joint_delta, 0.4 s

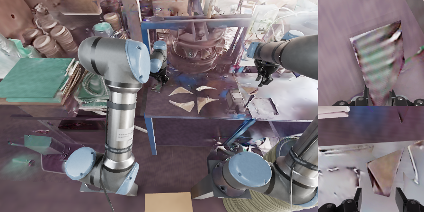R joints -106 -117 -94 -60 90 257, 564 -615 72, -1 0 -100, 100 -6 -1, 52. L joints -102 -129 -88 -53 90 198, 634 30 -13, 0 0 -100, 52 86 0, 29. Camera -130 -6 760, 58 5 -81, 4 -100 -3

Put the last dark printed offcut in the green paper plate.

R500500500500500500501 L519578512409500492472
